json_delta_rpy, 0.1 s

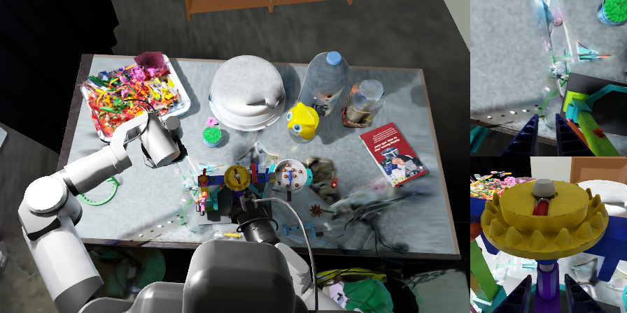R 421 -25 201, 87 40 -28, 42 -91 1, 35. L 472 195 270, 23 5 -97, 33 -94 3, 20. Camera 39 -12 1326, 40 0 -91, 5 -100 2

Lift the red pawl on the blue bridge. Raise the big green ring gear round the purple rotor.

{"right": {"position": {"x": -2.6, "y": -1.3, "z": 1.4}, "grip": 0.34}, "left": {"position": {"x": -0.5, "y": 6.4, "z": -3.5}, "rotation": {"roll": 0.1, "pitch": 0.1, "yaw": 0.3}, "grip": 0.20}}
